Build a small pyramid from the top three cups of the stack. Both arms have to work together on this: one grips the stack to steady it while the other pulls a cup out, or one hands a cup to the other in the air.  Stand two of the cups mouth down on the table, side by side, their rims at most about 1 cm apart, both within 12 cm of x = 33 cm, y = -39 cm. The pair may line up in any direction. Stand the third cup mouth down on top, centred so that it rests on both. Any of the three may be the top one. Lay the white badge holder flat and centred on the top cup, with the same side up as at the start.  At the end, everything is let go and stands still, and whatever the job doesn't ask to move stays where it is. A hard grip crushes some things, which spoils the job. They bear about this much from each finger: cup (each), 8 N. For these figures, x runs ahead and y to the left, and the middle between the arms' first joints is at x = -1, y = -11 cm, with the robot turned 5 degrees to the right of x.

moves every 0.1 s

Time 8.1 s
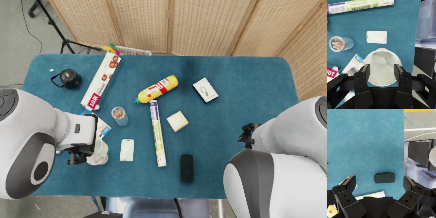C568 R556642269499600499491499400085e546556151 L444651280509600502501502400044e420555165

R499502505500500506491 L583490524498501485500
R499504510500499513491 L586497528497501485500
R497510525501498531492 L586500533498500486500
R496516538502497547500 L587502536498500486500
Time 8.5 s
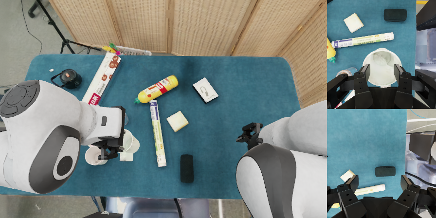C568 R554642270482598501492500400076e549555155 L470646283527596502500502400044e418552172

R498521551501496560500 L588503537498500486500
R503526560500496566500 L589503538498500485500
R504529561498495564500 L589502538498500485500
R507527552498496545500 L563505532498500490500
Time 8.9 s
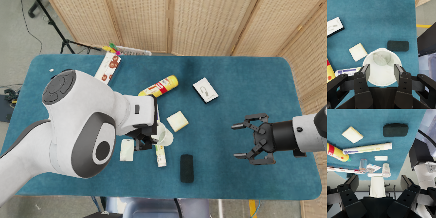C568 R552644280427568504494501400076e560550175 L493644288541591501501501400044e421549184

R505529551498495539500 L563505533499500490500
R500523542499495529500 L542507528500500494500
R482527538501494530500 L549505529501501492500
R470536535501496531500 L558504529501502490500
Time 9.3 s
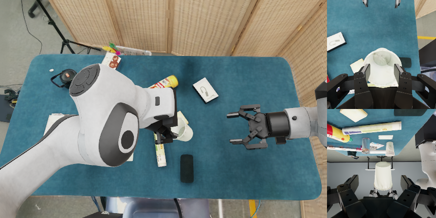C568 R550651293406533501498499400076e558554216 L510643292551586500502499400044e425548194

R468534524501497523500 L555505528501502491500
R471532514500498514500 L547508527501502493500
R484520508501499507500 L530511524501502496500
R493503506502500504500 L517511521
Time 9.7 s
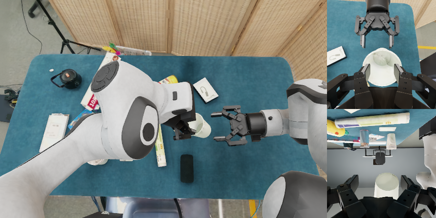C568 R541661297402520498501498400076e556563233 L522641294556583499501498400044e429548200

R500494505502501503500 L508511519
R503492505502501503500 L505510517
R502493503502501503500 L504509516
R502495502501501503500 L504510516
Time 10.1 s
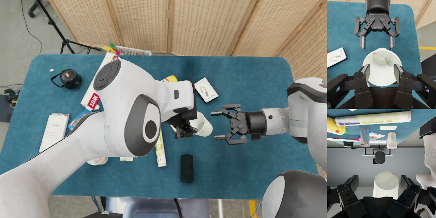C568 R541660298402519498501499400076e557563233 L524642295557582500501499400044e430549202

R501497502 L503510514
L502509511
L501506507
L500501504
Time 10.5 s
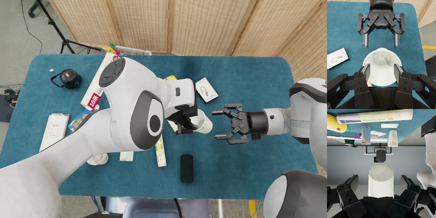C568 R542659298402517500500500400076e557563233 L525645299557582500500500400044e432549206

R499502500 L499498500
R499502500 L499496498
R500502500 L499497496
R500502500 L498497496
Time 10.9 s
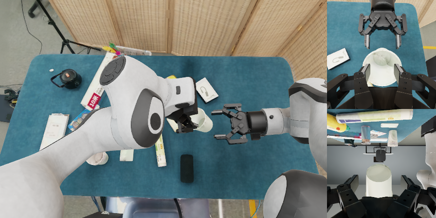C568 R541659298401517499501500400076e557563233 L525645300557582500500500400044e432549206

R501502500 L498498496
R501502500 L497498496
L497498496
L497498496
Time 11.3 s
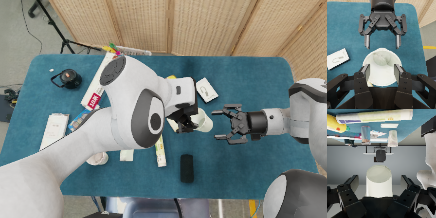C568 R542660298401517499501500400076e557563233 L525644300557582500500500400044e432549206

L497498496
L497500496
L498501496
L498501497
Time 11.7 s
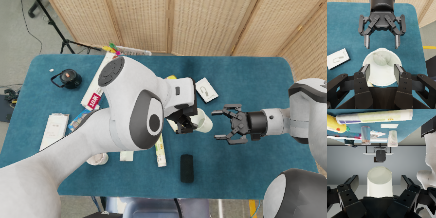C568 R542660298401517499501500400076e557563233 L524644299557582500500500400044e432549205

L499501498
hold
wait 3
R496500500
R493501499
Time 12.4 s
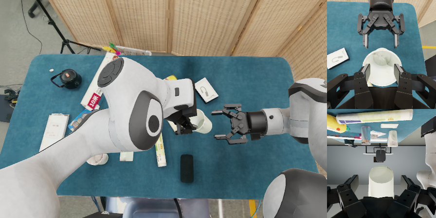C568 R541660298401517499501500400076e557563233 L524644298557582500500500400044e432549205

R484502499
R476504499
R468505498
R463507496
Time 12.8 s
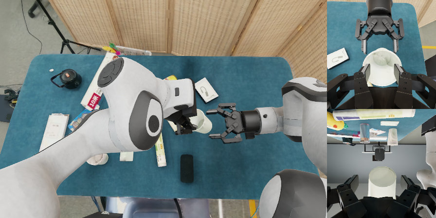C568 R536660299401515498502500400076e556563234 L524644298557582500500500400044e432549205

R467507495500502498500
R472505494500502497500
R481501494501503497500
R487498495501503498500
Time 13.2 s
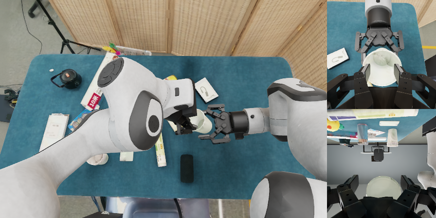C568 R528663299401516496503499400076e553563234 L524644298557582500500500400044e432549205

R493496495501503498500
R495495495501503498500
R496495495501503498500
R496495495501503498500
R496495495501503498500
R496495495501503498500
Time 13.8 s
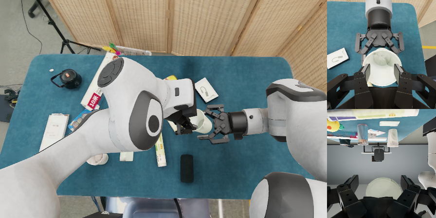C568 R528664299401516497503499400076e553563234 L524644298557582500500500400044e432549205

R496494495501503498470
R496493496501502499470
R497493498501501499472
R499496500501500499486
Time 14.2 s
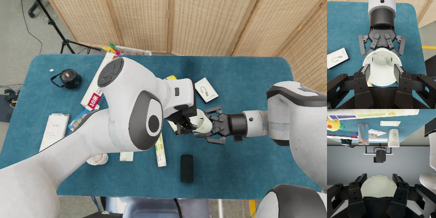C568 R526662298402517500500500400047e553561230 L524644298557582500500500400044e432549205

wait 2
R501502501
R501502501
R501502501
R501502501
R501502501
R501502501
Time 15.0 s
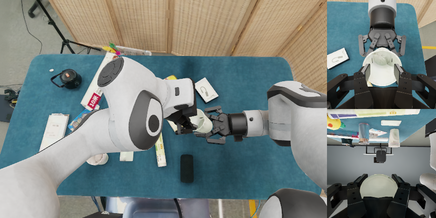C568 R526661298402518500500501400046e553560229 L524644298557582500500500400044e432549205

R501502501 L501500501500500500475
R501502501 L501500501500500500475
R501502501 L501500501500500500476
R502502501 L501501501500500500490
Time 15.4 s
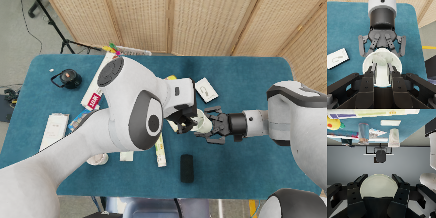C568 R526661298402518500500501400046e553560229 L524644298557582500500500400019e432549205

R502502501 L500501500
R502502501
R500500500 L500500500
R500500500
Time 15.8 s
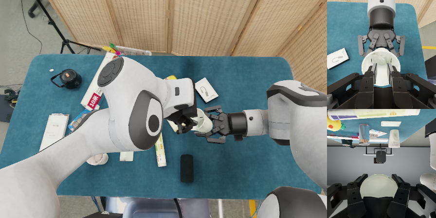C568 R526662298402518500500500400046e553560230 L524644298557582500500500400019e432549205

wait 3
R500498499
R500499499 L495494500
R500499499 L491487500
R502499498494502500500 L472477497500500502500
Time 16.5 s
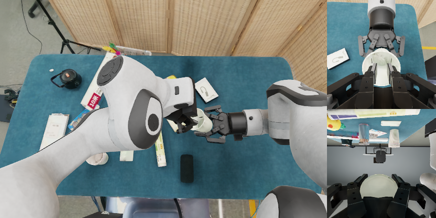C568 R526662298402518499501500400046e553560230 L524643299558582500500499400019e431549204

R503500496489503499500 L453469494500500505500
R508500493474507497500 L430482486501500511500
R511501489461510496500 L416498479501500516500
R514502484449514495500 L409517471501500520500
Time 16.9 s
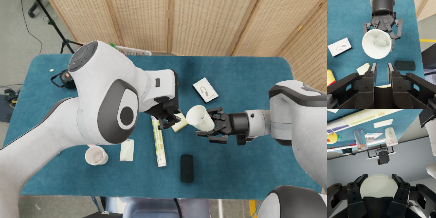C568 R529662298402519500494471405046e553560230 L507638299550587499500499400019e426548197

R514502481442516494500 L407528466501500522500
R513502479439518493500 L408532466501500522500
R511501478438519493500 L409532467501500522500
R510501477437520493500 L409531468501500522500
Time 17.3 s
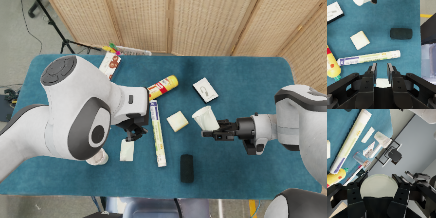C568 R534665294403524501479419445046e554559228 L481648292530595498500498400019e423549187

R509501477437520493500 L409530468501500522500
R508504476437521493500 L412532469502500521500
R507507477438521493500 L414536469502500519500
R506512477438523493500 L420545471502500516500
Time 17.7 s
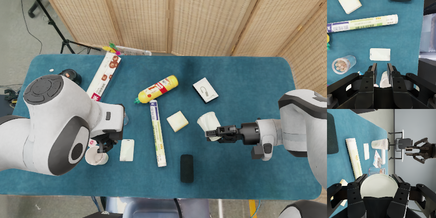C568 R538667290405531501470406514046e555558225 L456658286510599497501497400019e423550180

R505515477438523493500 L425552474502501513500
R503519477439524493500 L435559478503502509500
R502522477439525493500 L443562481503503506500
R502525477439526493500 L458552486502504503500
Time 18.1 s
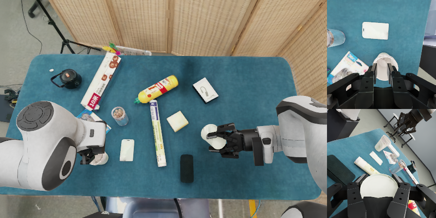C568 R540674285407536501477438575046e555557224 L437674280501600499504499400019e424550179

R502527477439526493500 L470542490501504502500
R502539478447523493500 L483526496501505502500
R502551481454519494500 L490515500501505502500
R501551485471512495500 L494508501501505502500
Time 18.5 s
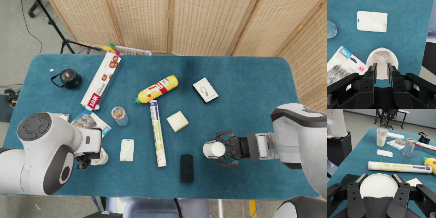C568 R541683280409541500495488599046e554559227 L433681278501600499504499400019e424549183

R500548491483507496500 L494505501501505501500
R498534498493504497500 L494504501501505501500
R497520504497503498500 L494504501501505501500
R498510507 L495504500501504501500
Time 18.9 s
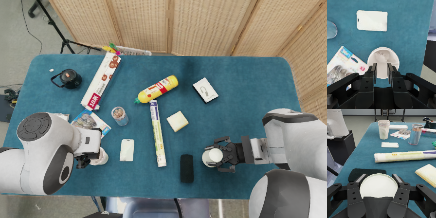C568 R542692277410543497497500600046e553563234 L432681279500600500502500400019e424549184

R498504508502503499500 L497504499
R498502507502503499500 L498503499
R497502506502503499500 L499502499
R497502504
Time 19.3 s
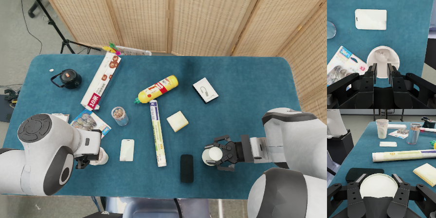C568 R541693278410543499498499600046e553564235 L431682278500600500500500400019e424549184

R498502502
hold
hold
R500499498
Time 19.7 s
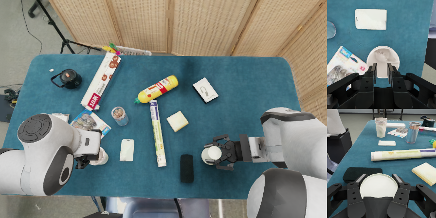C568 R541693279410544500499499600046e552564235 L431682278500600500500500400019e424549184

R500498497
R499498498
R499498499
R499497500
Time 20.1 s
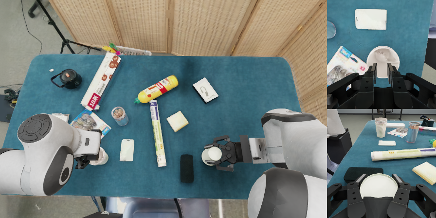C568 R541694278410544500500499600046e553564235 L431682278500600500500500400019e424549184

R499497500
R499497500
R499497500
R500498500
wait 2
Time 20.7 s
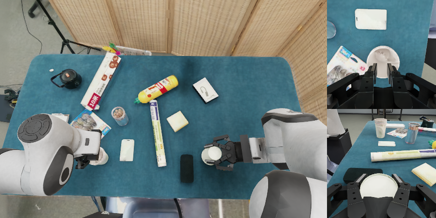C568 R541693279410544501500498600046e553563234 L431682278500600500500500400019e424549184

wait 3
R500505500 L500505499
R500509500 L500510499
R500514500 L500516498
R500518500 L501522497
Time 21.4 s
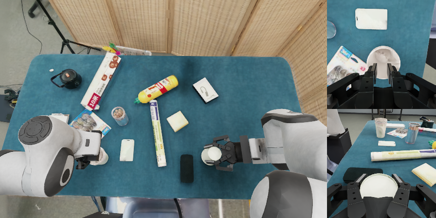C568 R541693278410544501500497600046e553563234 L431684278500600501500501400019e424549186

R501519500 L501522497
R502520500 L501519498
R502519500 L501514499
R502518501 L501509500
